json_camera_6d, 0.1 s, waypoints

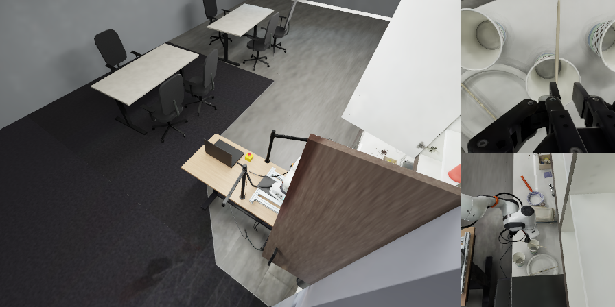R 1008 493 1756, 0 62 78, 82 -45 36, 22. Camera 1880, 0 -62 -78
{"arm": {"position": [1.008, 0.493, 1.756], "rotation": [-0.573, -0.641, 0.510, 0.819, -0.448, 0.358], "gripper": 0.022}}

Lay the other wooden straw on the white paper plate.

{"arm": {"position": [1.015, 0.516, 1.770], "rotation": [-0.584, -0.637, 0.504, 0.812, -0.454, 0.367], "gripper": 0.022}}
